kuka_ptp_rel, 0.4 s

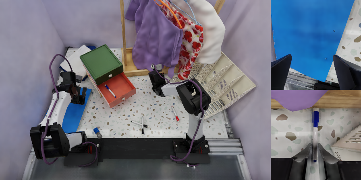R joints 30 114 57 13 39 5, 430 -177 22, 79 -27 -55, -6 -93 37, 14. L joints 6 69 48 -45 -14 13, 236 380 109, 36 28 -89, 0 -96 -30, 86. Camera -167 11 968, 49 0 -87, 0 -100 0

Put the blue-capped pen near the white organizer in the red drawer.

R: PTP_REL {A1 0.03, A2 0.04, A3 -0.34, A4 0.73, A5 0.10, A6 -0.22}
R: GRIP(0.0)
L: GRIP(86.8)
